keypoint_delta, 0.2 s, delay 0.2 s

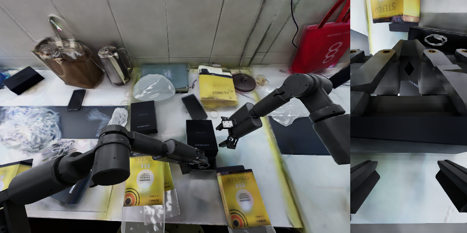R 187 586 217, -33 94 -5, 1 6 100, 68. L 91 521 102, 68 74 -1, -74 67 -8, 0. Camera 635, -2 87 49, 100 3 0

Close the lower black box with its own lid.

R500500500500500495501501504 L483461514502499509500499519
